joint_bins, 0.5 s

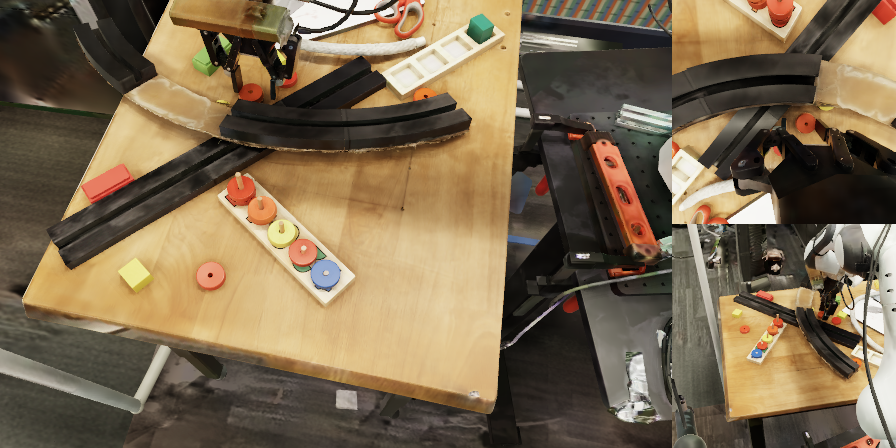R joints -10 40 -5 -98 22 135 74, 652 -127 21, 3 23 -97, 97 -23 -2, 51. Camera 525 410 634, 1 -45 -89, -100 -1 0

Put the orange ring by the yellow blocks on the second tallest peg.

129 128 127 128 129 128 127 158
